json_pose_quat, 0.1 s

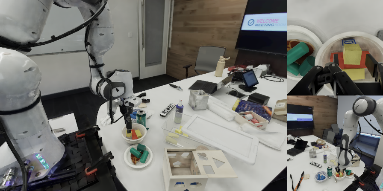R 387 95 89, -3 -9 -100, 30 95 -10, 50. Camera 133 -493 636, 46 76 -46, 85 -52 0
{"arm": {"position": [0.387, 0.095, 0.089], "rotation": [0.007, -0.150, -0.988, 0.047], "gripper": 0.050}}

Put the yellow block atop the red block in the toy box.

{"arm": {"position": [0.390, 0.098, 0.088], "rotation": [0.007, -0.154, -0.987, 0.039]}}
